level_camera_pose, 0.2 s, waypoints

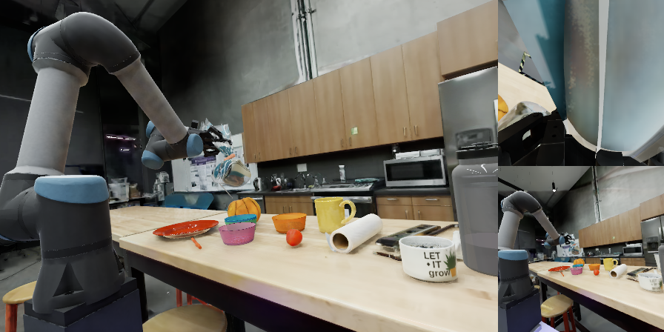R -75 -122 1021, 94 32 13, 34 -81 -49, 22. Camera 207, 0 -3 100, 99 11 0
R481469505594532513534419451022

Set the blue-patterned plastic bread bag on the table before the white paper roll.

R489470492595532494524420446022
